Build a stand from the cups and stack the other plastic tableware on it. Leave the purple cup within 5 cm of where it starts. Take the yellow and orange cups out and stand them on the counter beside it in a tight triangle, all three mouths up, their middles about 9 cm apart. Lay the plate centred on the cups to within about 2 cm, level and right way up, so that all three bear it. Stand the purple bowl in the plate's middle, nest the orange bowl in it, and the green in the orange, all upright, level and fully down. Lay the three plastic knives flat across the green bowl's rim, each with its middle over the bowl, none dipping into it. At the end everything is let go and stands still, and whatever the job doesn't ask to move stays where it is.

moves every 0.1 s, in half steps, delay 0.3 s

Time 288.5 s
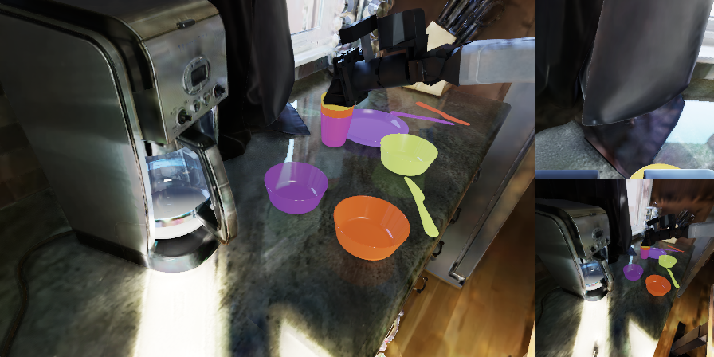C537 R533569422433538564566489575002

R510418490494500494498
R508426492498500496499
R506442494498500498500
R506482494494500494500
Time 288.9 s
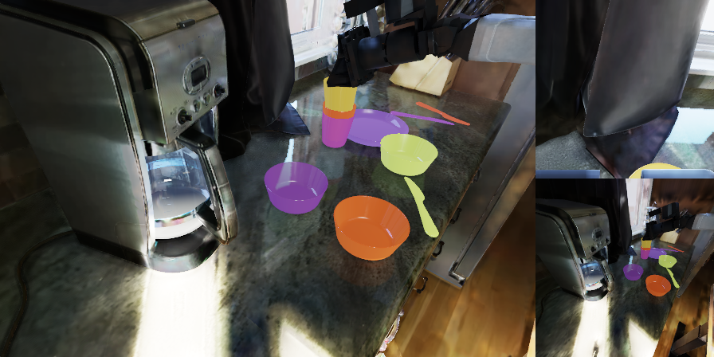C537 R534556422433537564566489575001

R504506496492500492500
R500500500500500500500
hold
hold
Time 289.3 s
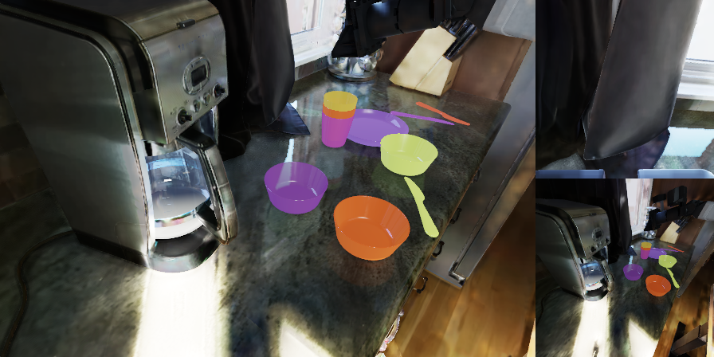C537 R534543422432533565566489574000

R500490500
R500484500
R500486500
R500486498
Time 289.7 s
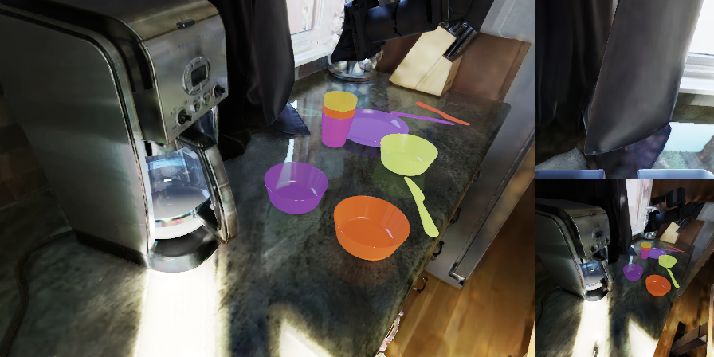C537 R534545422433535565566489574000

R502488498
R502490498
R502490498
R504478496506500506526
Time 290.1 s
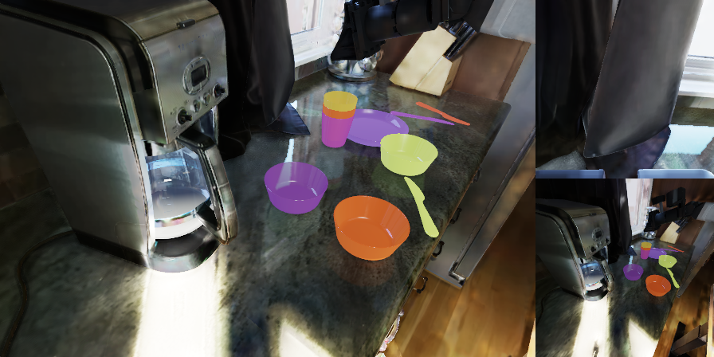C537 R534545422432534565566489574000

R508466494512500512526
R510502494510500508521
R508532498508500506500
R500568508502500502500
R492598516498500498500
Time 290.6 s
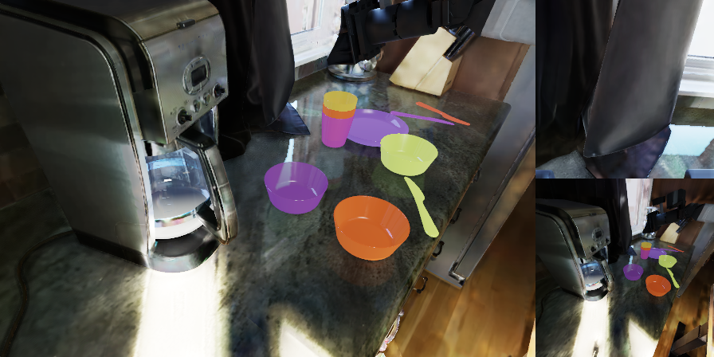C537 R534546422432533565566489574026

R490588520496500496500
R488574522496500496500
R486562522
R488566516494500494500
